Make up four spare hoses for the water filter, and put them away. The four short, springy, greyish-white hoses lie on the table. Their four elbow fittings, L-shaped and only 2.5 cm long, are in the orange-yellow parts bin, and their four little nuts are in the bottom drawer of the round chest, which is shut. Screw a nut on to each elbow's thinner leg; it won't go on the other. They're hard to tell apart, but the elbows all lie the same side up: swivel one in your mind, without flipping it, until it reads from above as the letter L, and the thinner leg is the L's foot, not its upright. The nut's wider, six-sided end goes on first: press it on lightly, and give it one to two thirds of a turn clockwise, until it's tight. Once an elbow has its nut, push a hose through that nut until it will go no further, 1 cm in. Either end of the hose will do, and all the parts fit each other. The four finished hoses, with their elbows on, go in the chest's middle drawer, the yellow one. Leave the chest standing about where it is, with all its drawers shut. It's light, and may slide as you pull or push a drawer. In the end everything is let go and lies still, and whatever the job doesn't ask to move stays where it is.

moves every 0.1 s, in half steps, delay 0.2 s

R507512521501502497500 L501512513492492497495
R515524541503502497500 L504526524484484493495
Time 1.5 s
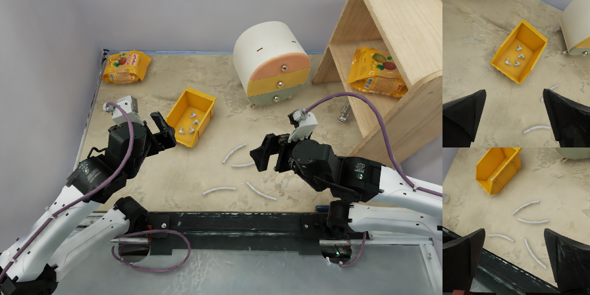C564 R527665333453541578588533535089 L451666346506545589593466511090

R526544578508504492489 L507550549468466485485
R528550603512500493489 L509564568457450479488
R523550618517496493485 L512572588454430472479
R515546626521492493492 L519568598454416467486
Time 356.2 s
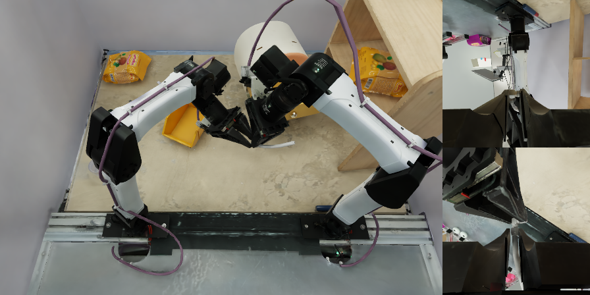C564 R518656332458590508585536540013 L517662334564563456559496580018

R503500501474538515490
R503500501476534514490
R503500501479532511490
R501500502483524507490
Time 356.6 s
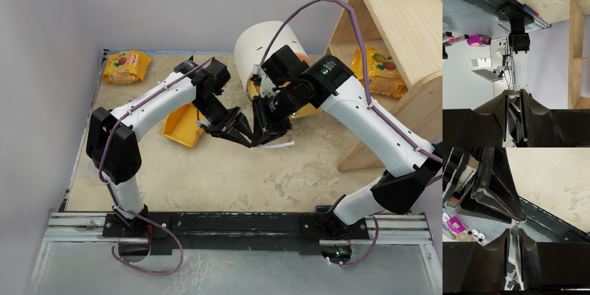C564 R518656332452587506586546524013 L517662334564563456559496580018

R500500500488518503490
R500500500492512501490
R501500502492510501490
R501500502492510501490
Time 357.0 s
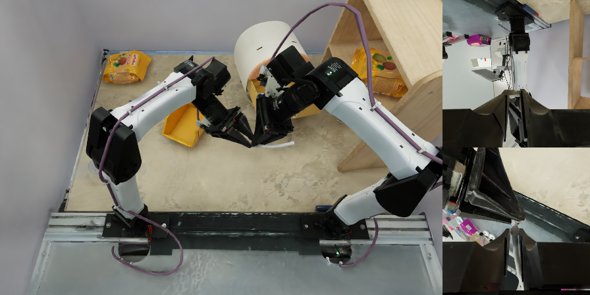C564 R519656332450586505586549517014 L517662334564563456559496580018

R500500500494508500514
R500500500494508500513
R500500500496504500511
hold
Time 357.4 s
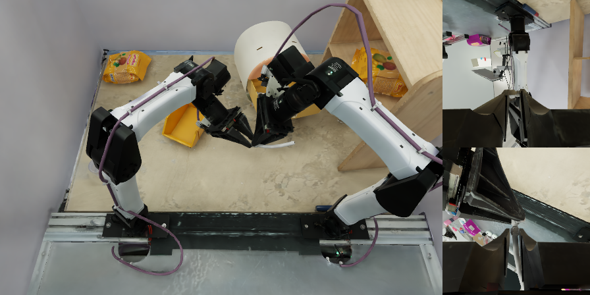C564 R519656332450586505586550510025 L517662334564563456559496580018

R498502496502494499500
R499502498502494499500
R499502498502494499500
R499502498502494499500
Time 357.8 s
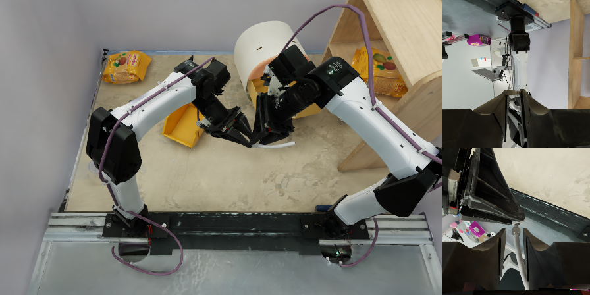C564 R519656332449586505586550508026 L517662334564563456559496580018

R506496493503488497500
R511490489501482493500
R512486486501472487500
R509484485500466485500
R509494485499462481500
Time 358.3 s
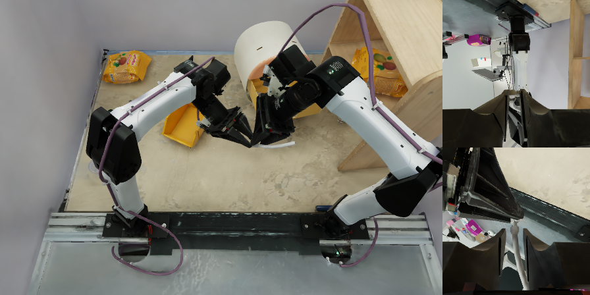C564 R520654332450587504586549514026 L517662334564563456559496580018

R513502479495460478500
R514502481495470483500
R514502486497482488500
R514502488496490491500
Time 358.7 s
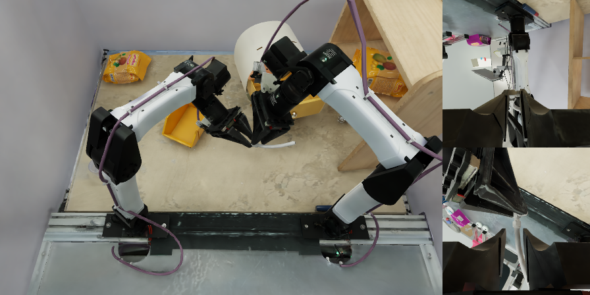C564 R519653331456590496586543528026 L517662334564563456559495580018

R509500490498494494500
R506498493498496494500
R503498497
hold
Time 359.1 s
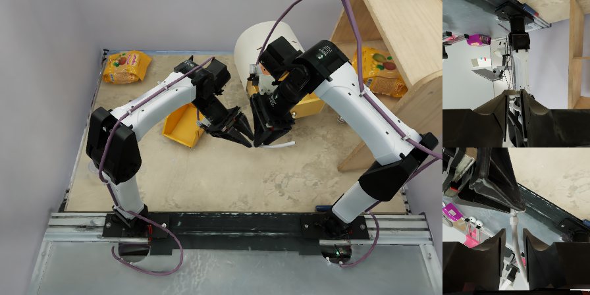C564 R521653330458591494586542530026 L517662334564563456559495580018

hold
R502504499
hold
hold
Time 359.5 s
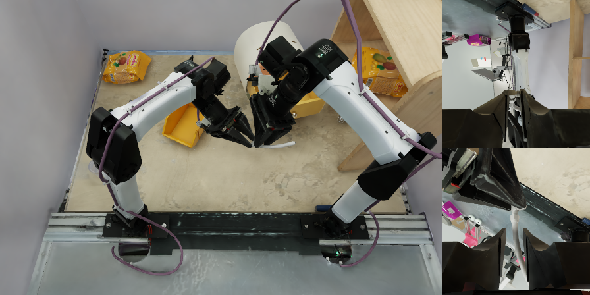C564 R521653329459591492586541531026 L517662334564563456559496580018

hold
hold
R500502500503500501493
R499502498503500501493
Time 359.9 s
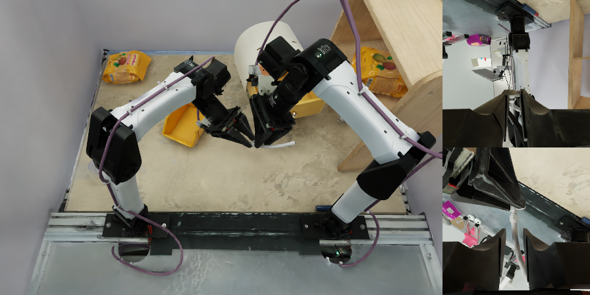C564 R521653329460591492586541531026 L517662334564563456559495580018

R499502498503500501477
R499502498501500502481
R500502500501500502490
R500502500501502502494
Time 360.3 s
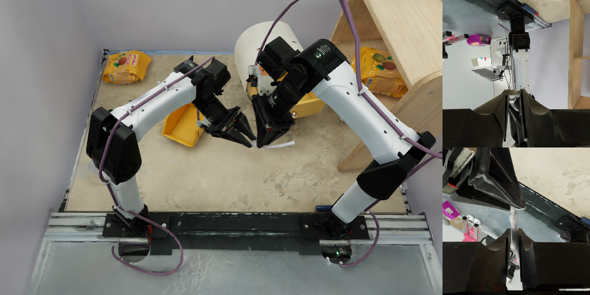C564 R521653329460591492586540532007 L517662334565563456559495580018

R502502499501502502494
R502502499501502502494
hold
hold
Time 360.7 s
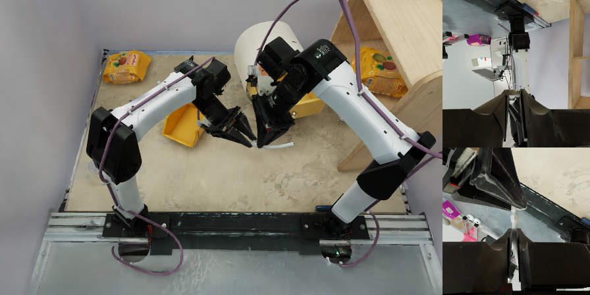C564 R521653329460591493586541532007 L517662334564563456559495580018

hold
hold
hold
hold
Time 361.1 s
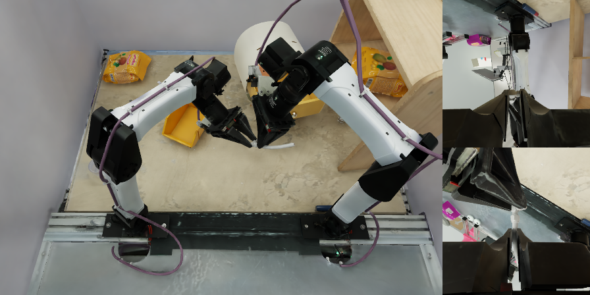C564 R521653329459591493585541532007 L517662334564563456559495580018

R496504502
R495508504496502500494
R492512506496504502494
R489516509494506502494
R488514507494504502494
R490510506 L501494497
R492508506 L503494497
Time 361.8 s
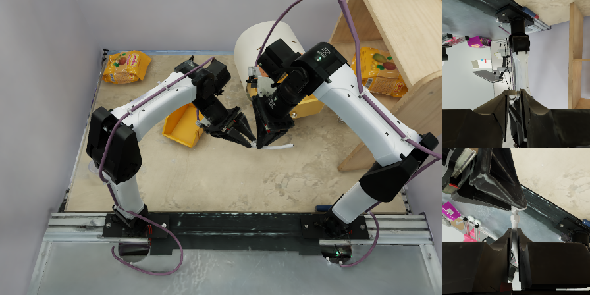C564 R520654329458591493585542531007 L516663334563564457559496580018

R492508508 L503494497
R492508508 L503494497
R492508506 L501494497
R492508506 L502494499
R493508505 L501494497
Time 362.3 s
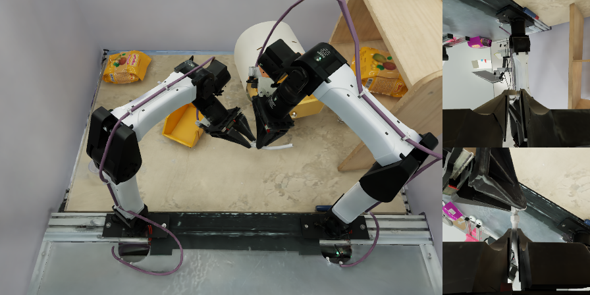C564 R520654329458590492586542530007 L516663334563564456559496580018

R493506505 L503494497
R493506505 L503494497
R493506505 L502494499
R493506505 L502494499
R493506505 L502494499
R494506507 L503494497
R494506507 L502494499
R493506505 L503494497
R494504507 L502494499
R494504507 L504494498
R494504507 L502492499
R496502506 L502492499
R496502506 L503492501
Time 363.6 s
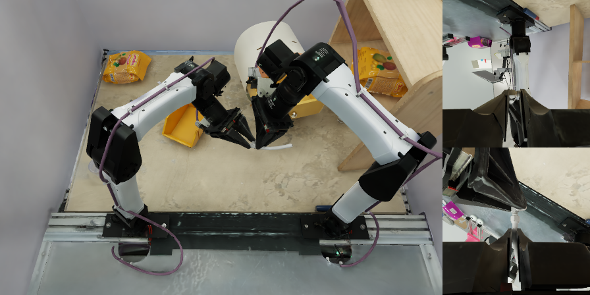C564 R520655329458590491586543529007 L516663334563564456559497580018

R496502506 L503492501
R494506507503502501494 L504492498
R491510510501504502494 L504492498
R491510510 L504492498
R492508512 L503490501
R492506512 L503490501
R492506512 L503490501
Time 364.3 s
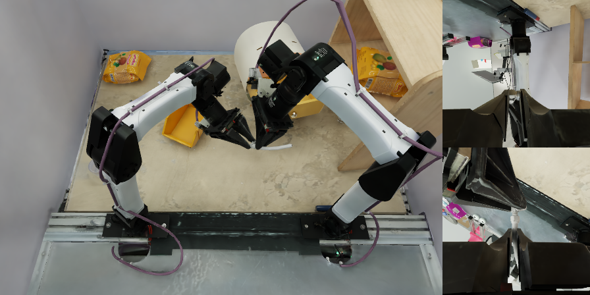C564 R520655329457590489586544527007 L516664334563564456559497580018

R492506512 L504490500
R492506512 L504490500
R493506514506502500494 L504490500
R493506514506502500494 L503490501
R492506512506500500494 L503490501
R492506512 L503490501
R492506512 L504490500
R492506512 L504490500
R492506512506500500494 L503490501
R496502510506500500494 L503490501
R499498507506500500494 L503490501
R502494504 L504490500
R505488502 L504490500
R505490502 L503490501501500497517
R505490502 L503490501501500497517
R504492500 L502494499499500498516
R507490497 L485534495500500515500
R508488494 L482560492495500526500
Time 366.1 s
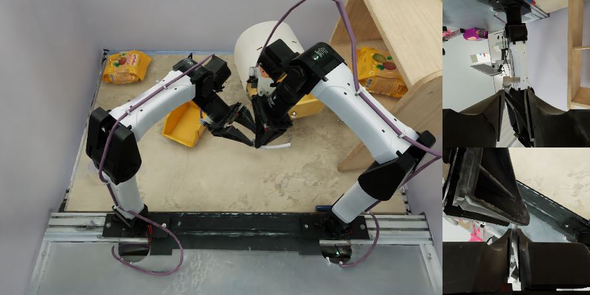C564 R519655330457590490586544526007 L519655335571556457558488581034

R508488494 L482560492497500525500
R508488494 L482558494497500525500
R508488492 L484552498501500523500
R506486493 L486544502504500520500
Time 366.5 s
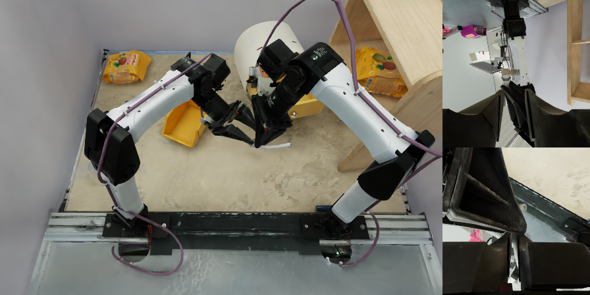C564 R520656331458590491586543527007 L518657334570556456558491581034

R506486493 L489538505505500517500
R506486493 L492534506506500515500
R505488491 L480526519505500511500
R505492491 L467520529503500507500
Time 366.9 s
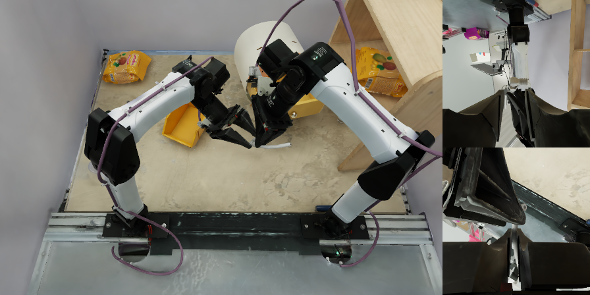C564 R520655331458590492586542527007 L517659333567560455559495581034

R508490492 L445512536502492506500
R508488492 L431500542503484501500
R509488496501498502494 L405488542504472500500
R508490499502496504494 L384478533504464498500
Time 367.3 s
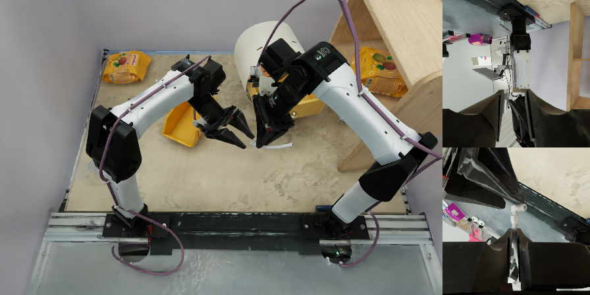C564 R521654329458590492586543527007 L511663337565562457557498582034

R511498517510482509494 L371468529507458497500
R511504532519466514494 L368464531509456496500
R512510556531446524494 L387472525506462498500
R512514575541430531494 L403482523504468498500
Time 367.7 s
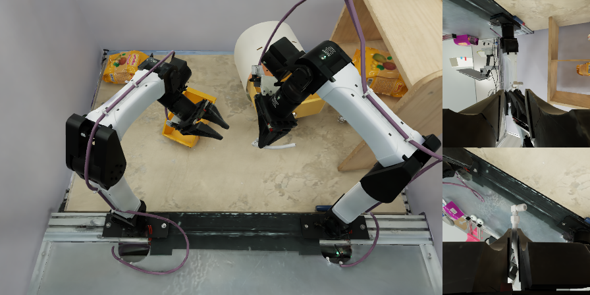C564 R522653330457590493584543533007 L492661343573563472538497593034

R510518587550418538494 L441490509502482499500
R505524591553410539494 L470492500502492499500
R506532597555406540494 L491490495
R505538602555406538494 L496490495
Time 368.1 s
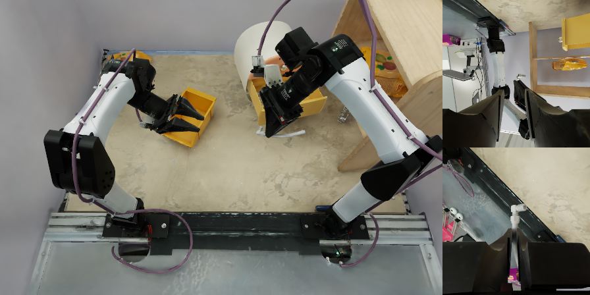C564 R527652340446584497563543565007 L481660347576563483525497597034

R512540612559408538494 L497490497
R518536618564410541494 L497490497
R527530627572416544494 L497490497
R535526633577422544494 L497492499
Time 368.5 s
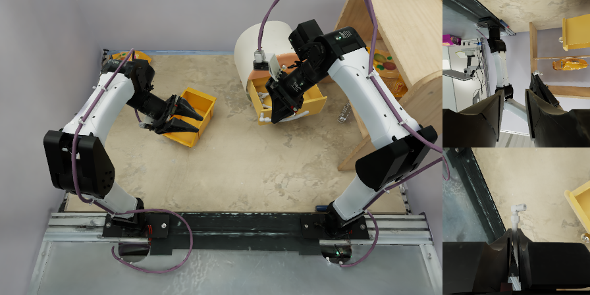C564 R532658354437578493527530592007 L481660346576563483525496597034

R543526631578432543494 L496496502
R547524634578440543494 L497500503
R537532621566450540494
R526538610556458535494
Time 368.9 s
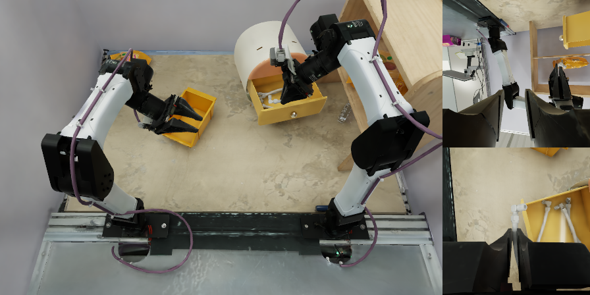C564 R542662373427568498496499600007 L480659346576563484525495597034

R508550583535468527494
R495556562519478520494
R491558547508486514494
R492558542502492510494
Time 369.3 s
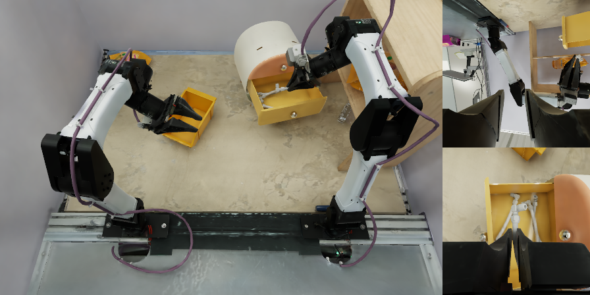C564 R547669387421562499481477595007 L480659346576563484525495597034

R493544531500496511494
R495530524498498512494
R493518516498500512494
R493514509496500510494
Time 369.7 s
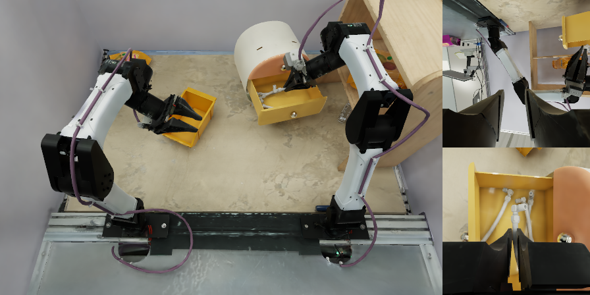C564 R546675391421562498478475594007 L480659346576563484525495597034

R495514509496500510494
R494514507496500510494
R494512507496500510494
R498508505497500508494
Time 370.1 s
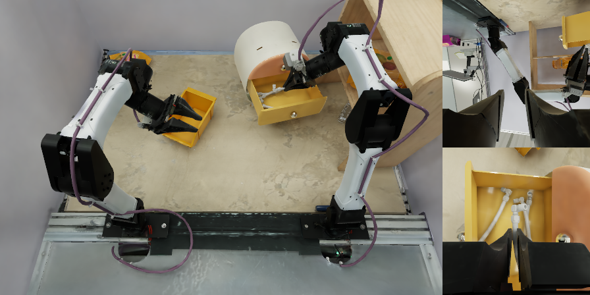C564 R546675392420560497478475594007 L480659346576563484525495597034

R499504503
hold
hold
hold
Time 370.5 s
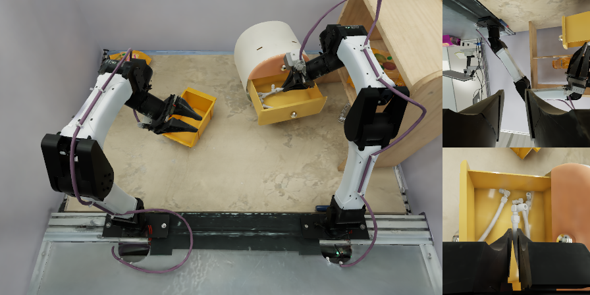C564 R545676393418558497479476595007 L480659346576563484525495597034

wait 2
R501518502497502497494
R500538504492502497494
R499556509490504496494
R499574509484504493494
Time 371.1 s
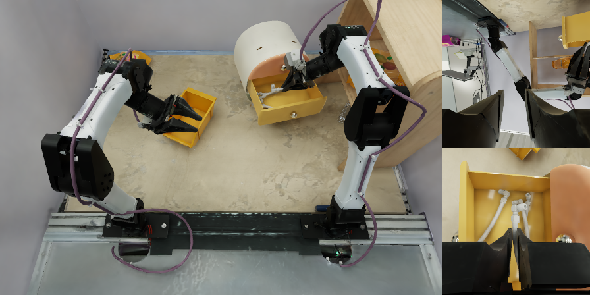C564 R545676393418557497479475594007 L480659346576563484525495597034

R500574504482504494494
R501566502482504494494
R501556497484504493494
R500552496484502493494
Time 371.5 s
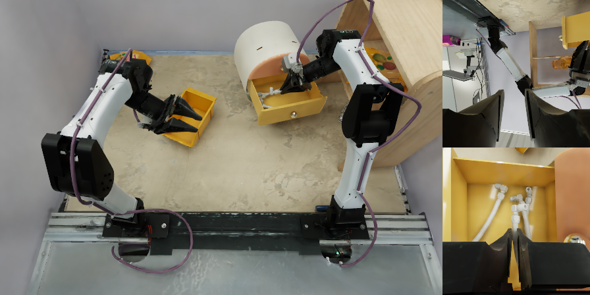C564 R545685395418557495480479596007 L480659346576563484525495597034

R500542494486502493494
R501534493488502492494
R501524493491502493514
R503516492493502494514
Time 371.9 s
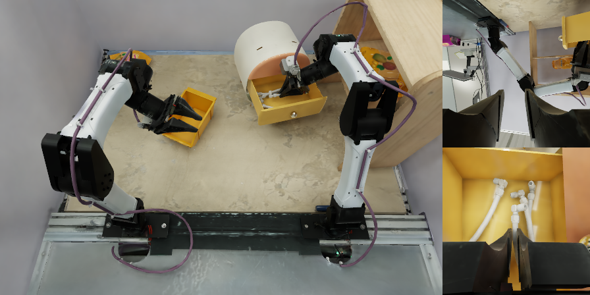C564 R545689396418557493480483597007 L480659346576563484525495597034

R503516492495502493512
R503516492495502493500
R502516490495502493500
R503510492495500493500
